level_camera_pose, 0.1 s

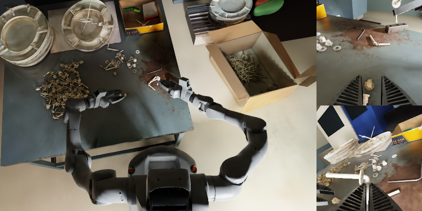R 4 1271 627, -78 28 57, 62 46 63, 5. L -243 1337 568, 71 54 45, 56 -4 -83, 36. Camera 1389, 0 94 34, 100 0 0
R501818407422528557562546563005 L439834392571554545556496417036

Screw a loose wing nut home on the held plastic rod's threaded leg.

R501818407423528557563544564000 L436834393570554546555499416037
